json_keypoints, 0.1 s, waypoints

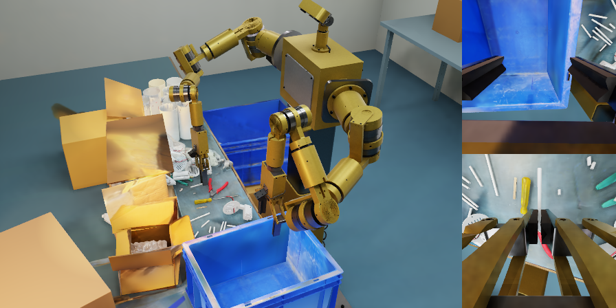R 405 -47 70, 0 26 -96, 10 -96 -26, 4. L 352 478 262, 2 -3 -100, 2 -100 3, 91. Camera 862 1537 1330, -28 -78 -56, -94 34 0
{"right": {"points": [405.0, -78.4, 186.0, 404.2, -35.4, 73.4, 406.6, -58.1, 67.2]}, "left": {"points": [350.3, 482.2, 381.8, 353.5, 422.8, 263.7, 351.2, 533.5, 260.0]}}

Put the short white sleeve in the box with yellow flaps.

{"right": {"points": [397.9, -89.0, 223.3, 398.3, -11.6, 131.0, 398.9, -27.9, 119.5]}, "left": {"points": [350.3, 482.6, 382.0, 353.6, 423.1, 264.0, 351.2, 533.8, 260.1]}}
